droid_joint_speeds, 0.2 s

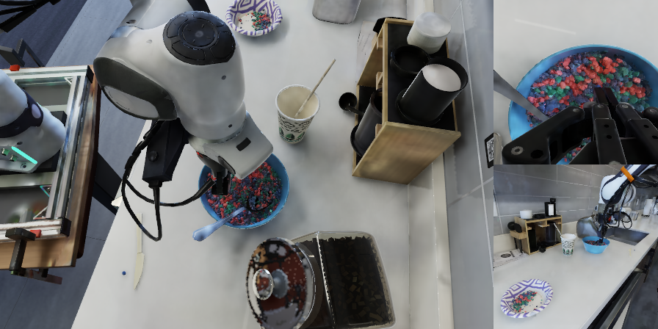R joints -15 5 -8 -132 1 137 -20, 480 -208 75, 0 0 -100, 9 100 0, 5. Camera 512 -469 651, 2 45 -90, 100 -7 -1

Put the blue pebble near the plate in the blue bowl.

[0.00, 0.00, 0.00, 0.00, 0.00, 0.00, 0.00, 0.66]
